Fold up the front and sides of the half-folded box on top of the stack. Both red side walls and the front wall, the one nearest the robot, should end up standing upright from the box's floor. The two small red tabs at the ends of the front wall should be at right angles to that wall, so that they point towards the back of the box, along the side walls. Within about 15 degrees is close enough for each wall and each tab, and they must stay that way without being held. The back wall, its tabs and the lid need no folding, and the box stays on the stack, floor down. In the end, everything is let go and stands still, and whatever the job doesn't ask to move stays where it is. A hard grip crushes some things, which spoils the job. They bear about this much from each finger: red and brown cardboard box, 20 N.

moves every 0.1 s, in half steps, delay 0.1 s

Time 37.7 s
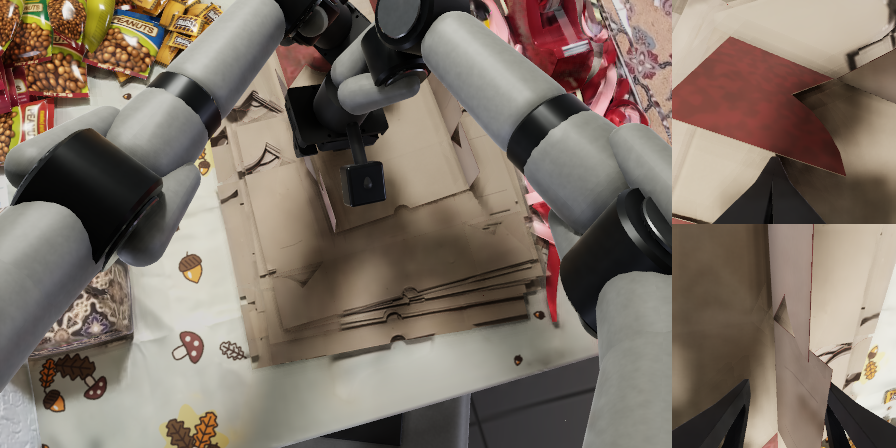C577 R476674311462592489412461473045e538594261 L492686351536592515562488422000e448595274

R504498500 L489512493
L489512493
L489512493
L489512493
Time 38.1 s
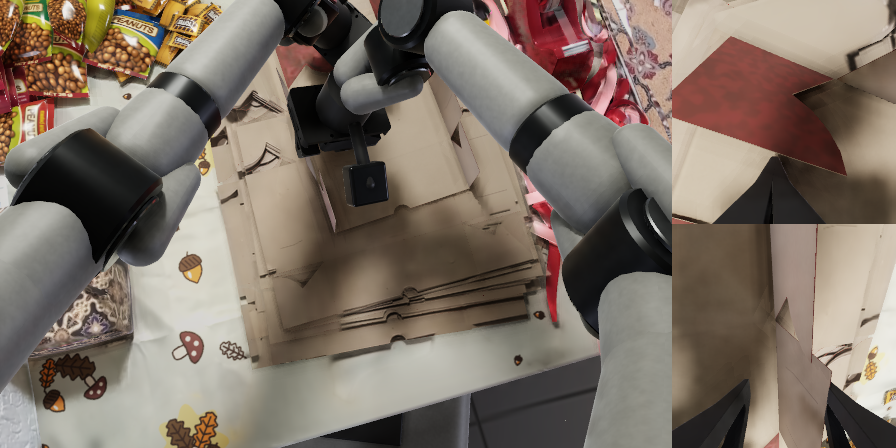C577 R477674311462592489412460474045e538593261 L492686351537592515562488422000e448595274

L489512493
L489512493
R498474500 L489512493
R494450499 L489512493
R526450495500514496500 L489512493
R557464490501528494500 L489512491
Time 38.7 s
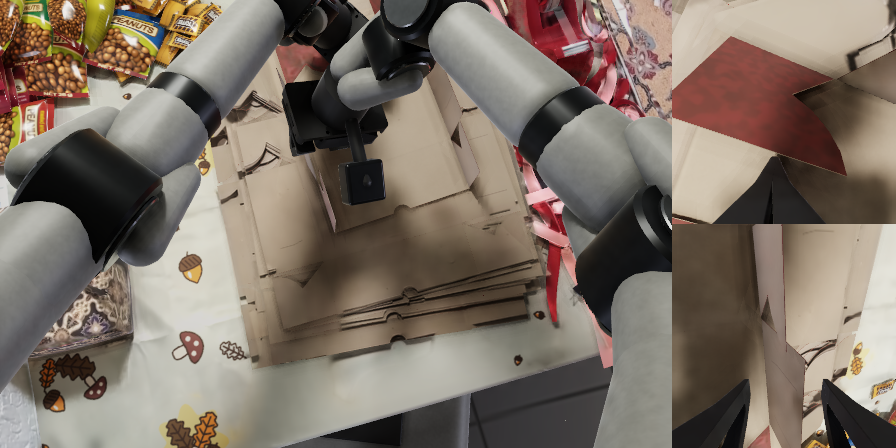C577 R476668310460591488413458475045e541591260 L492686351537592515562488422000e448595274

R565490491499526492500 L489512493
R569498489497530490500 L489510491
R559490486499536492500 L489508491
R558482480499540494500 L489506493
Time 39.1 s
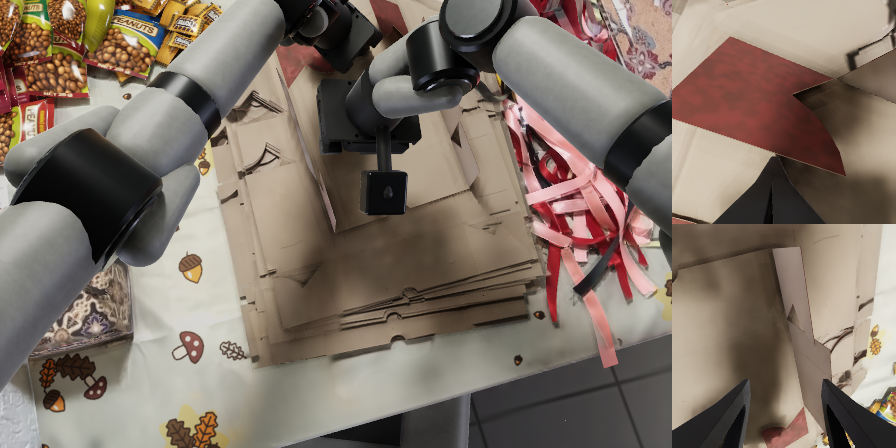C577 R485665308461592494409460490045e552585255 L492686351536592515562488422000e448595274

R571490487499544490500 L489506495
R565500483497544490500 L489502495
R550502481497540492500 L489500495
R544506481497540492500 L488496497
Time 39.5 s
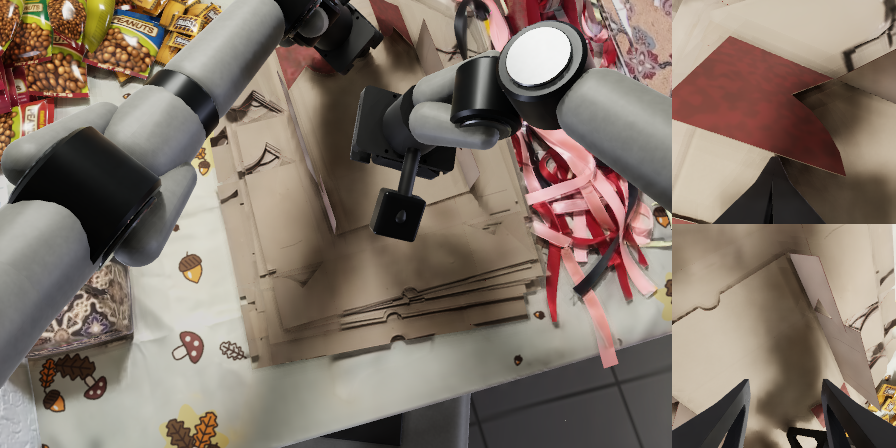C577 R496662304464593505409463519045e564577244 L492686350536592514562488422000e448594275

R543510484495542492500 L488492499
R538516482495542492500 L488484503
R532518483495542494500 L489478507
R526524479495542494500 L494476499
